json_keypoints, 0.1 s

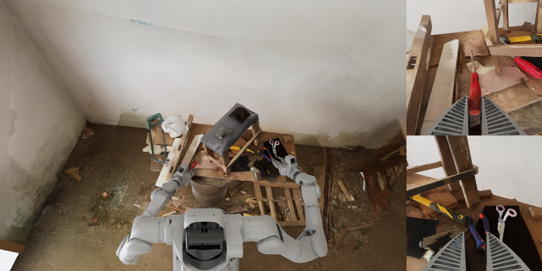R 534 -470 142, 76 24 -61, 29 -96 -2, 31. L 498 86 92, 69 -35 -63, -44 -90 1, 19. Camera -187 -7 1531, 55 1 -83, -1 -100 -1
{"right": {"points": [443.5, -498.6, 214.7, 527.1, -445.1, 142.5, 541.8, -494.2, 141.4]}, "left": {"points": [414.7, 127.0, 168.3, 489.3, 68.1, 92.4, 506.5, 103.0, 92.2]}}

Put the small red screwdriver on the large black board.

{"right": {"points": [389.1, -471.0, 232.5, 462.5, -405.1, 159.0, 486.2, -453.3, 159.2]}, "left": {"points": [393.9, 148.2, 187.5, 457.8, 80.8, 110.4, 474.0, 101.3, 110.3]}}
